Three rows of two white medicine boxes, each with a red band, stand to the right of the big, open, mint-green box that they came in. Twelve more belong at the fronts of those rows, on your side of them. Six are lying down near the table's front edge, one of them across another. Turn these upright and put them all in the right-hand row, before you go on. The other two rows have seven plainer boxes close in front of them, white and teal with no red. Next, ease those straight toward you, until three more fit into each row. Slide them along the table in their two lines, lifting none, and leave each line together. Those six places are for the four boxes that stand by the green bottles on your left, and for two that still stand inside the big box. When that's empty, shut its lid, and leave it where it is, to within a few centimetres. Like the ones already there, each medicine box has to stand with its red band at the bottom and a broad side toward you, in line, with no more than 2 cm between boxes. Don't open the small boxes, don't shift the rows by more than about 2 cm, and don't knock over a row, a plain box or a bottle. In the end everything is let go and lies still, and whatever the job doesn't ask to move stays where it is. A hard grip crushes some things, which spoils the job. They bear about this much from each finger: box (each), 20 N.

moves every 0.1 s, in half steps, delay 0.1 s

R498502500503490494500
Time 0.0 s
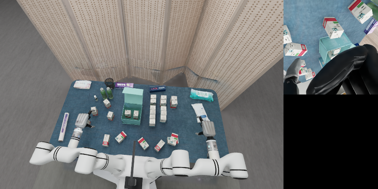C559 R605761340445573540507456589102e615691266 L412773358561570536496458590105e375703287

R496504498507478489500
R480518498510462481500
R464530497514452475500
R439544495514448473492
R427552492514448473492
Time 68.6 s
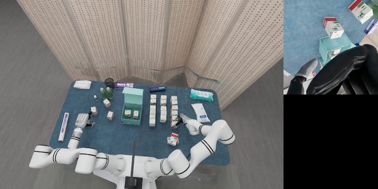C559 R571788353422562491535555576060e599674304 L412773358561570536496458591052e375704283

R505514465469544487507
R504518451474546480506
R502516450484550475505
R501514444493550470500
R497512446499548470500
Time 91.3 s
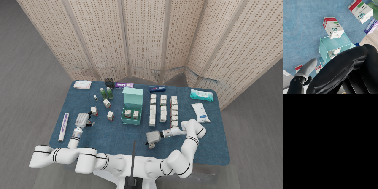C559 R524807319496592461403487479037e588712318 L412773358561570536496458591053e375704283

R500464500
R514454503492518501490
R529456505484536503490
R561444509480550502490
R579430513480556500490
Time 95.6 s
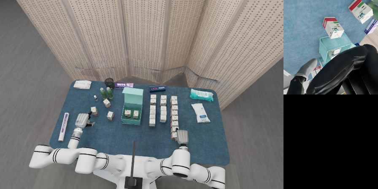C559 R574797332463589528501471596050e606722257 L412773358561570536496458591053e375704283

R486492521478458478505e541426553
R478490542478452474505e534422571
R471482583480452474506
R472482611479456470505
R469478629481462472506
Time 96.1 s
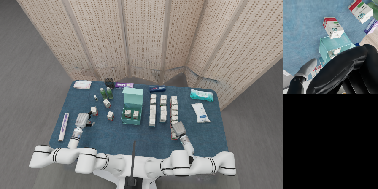C559 R570796344478598500463492593053e613706273 L412773358561570536496458591053e375704283

R471480631484466475505
R478480634484468475500e458450618
R482478634485470471500e445460607
R481478624485472471500
R482480616483474471500
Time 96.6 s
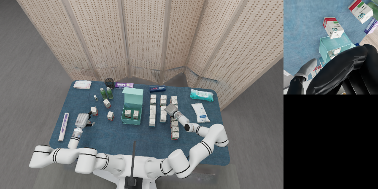C559 R564790380508598481438520576055e602694306 L412773358561570536496458591053e375704283

R483484598481474466500
R483486582479474464500
R486498549479476464500
R490510521479482468500
R494518505484484473500
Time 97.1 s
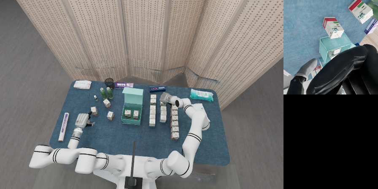C559 R561789398542586470435551556055e584694323 L412773358561570536496458591053e375704283

R500518500488490481500
R504512498493496491500
R502504500
hold
hold
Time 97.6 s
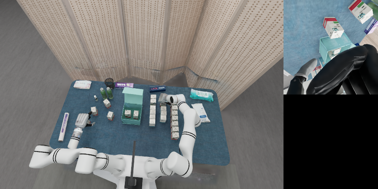C559 R561791398550580467437559550055e576696327 L412773358561570536496458591053e375704283

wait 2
R500520500
R500538500
R500556498
R500560498
R500556498
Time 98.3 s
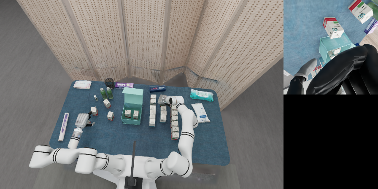C559 R561799398550580468437559550055e574702328 L412773358561570536496458591053e375704283

R500548498
R502532500
R502522498
R502512500
R502506498
